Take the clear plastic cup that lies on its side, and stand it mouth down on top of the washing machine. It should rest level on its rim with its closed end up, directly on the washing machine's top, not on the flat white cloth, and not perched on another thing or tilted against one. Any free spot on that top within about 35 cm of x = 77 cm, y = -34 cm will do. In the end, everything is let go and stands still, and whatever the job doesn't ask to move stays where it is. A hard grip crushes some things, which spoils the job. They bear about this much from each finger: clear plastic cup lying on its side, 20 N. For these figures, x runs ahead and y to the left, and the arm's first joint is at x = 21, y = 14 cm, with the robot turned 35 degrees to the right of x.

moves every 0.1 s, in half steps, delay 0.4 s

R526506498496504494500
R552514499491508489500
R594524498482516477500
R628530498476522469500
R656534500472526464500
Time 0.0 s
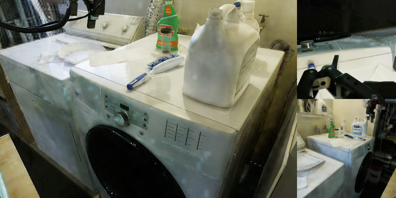C533 R450534401469595504431475568089e373463331

R673538503469528462500
R681548504469530462500
R681556504469528462500
R662564501474524468500
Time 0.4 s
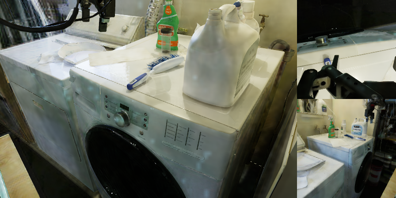C533 R461538399480598498435488575089e376464334

R644568501478520473500
R616562500485516479500
R598552500489514483500
R566528502493508488500
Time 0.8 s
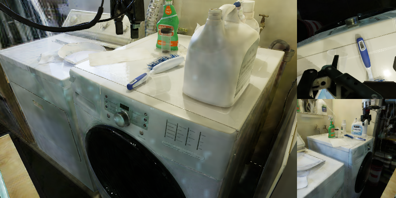C533 R488547397499599483447514584089e387466344

R544508503497506492500
R528492504500502494500
R522486503500502494500
R518486501
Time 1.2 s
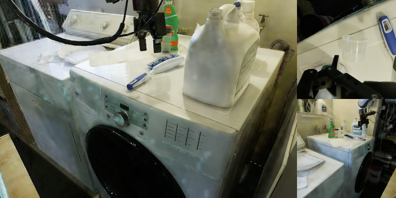C533 R501558397505597475454524585089e396469350

R516490501
R514492501
R510498501
R506500500
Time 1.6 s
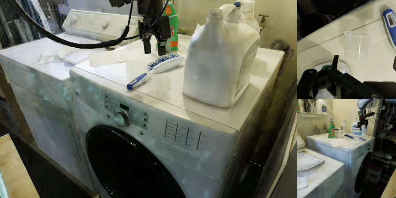C533 R503558397506597475455525586089e398470352

R504502500
hold
hold
hold
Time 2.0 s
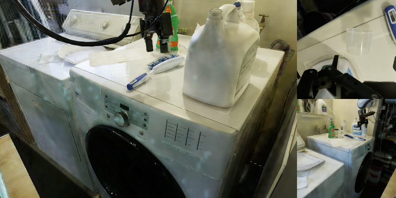C533 R504557397508597475456526586089e398471352

hold
hold
R508522499500500502500
R518546499498502504500
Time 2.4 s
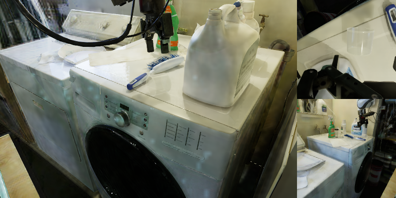C533 R505557397508596475456526586089e399471352

R526582492496502506500
R527612486497504508500
R523616482498502506500
R513610479
R501582482
R491556485
R487528491
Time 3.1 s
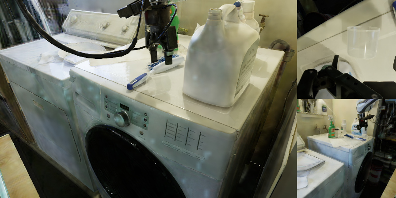C533 R508568395506596473456527586089e403474355

R486510495
R486502497
R484500497
R484500497
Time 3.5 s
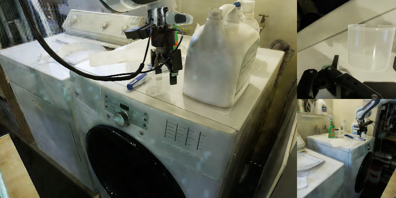C533 R511581393505596472456527586089e408477358

R484500497
R486498497
R488496499
R492496501
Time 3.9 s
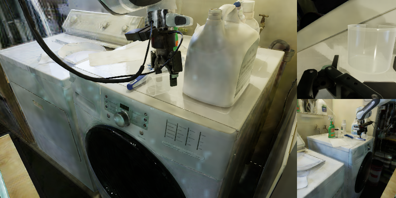C533 R511582393505596472456527586089e408477358

R494496500
hold
hold
R502502502
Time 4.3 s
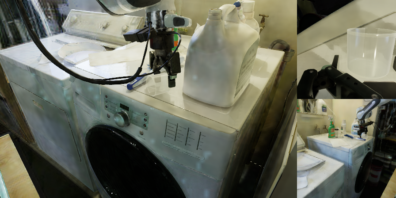C533 R509582392504596473457526586089e407476357

R502502502
R502502502
R502502502
R502502502
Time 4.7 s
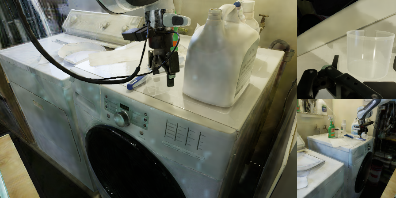C533 R509581392504596473457526586089e406476356

R504502502
R504502502
R504502502
R504502502
R504502502
R504502502
R504502502
R504502502
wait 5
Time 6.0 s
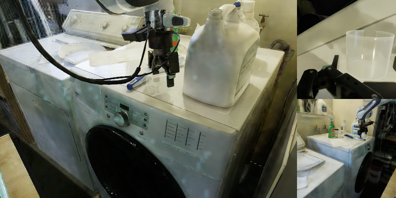C533 R509582392504596473456526586089e406476357

hold
hold
hold
hold
R498500498500502502474
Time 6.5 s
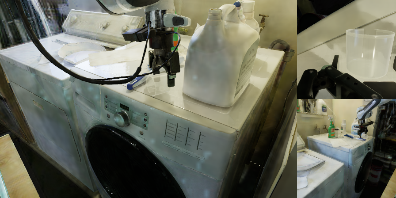C533 R509582393504596473456526586089e407476357

R498500498500502502474
R498500498500500502476
R498498498498500500487
hold
hold
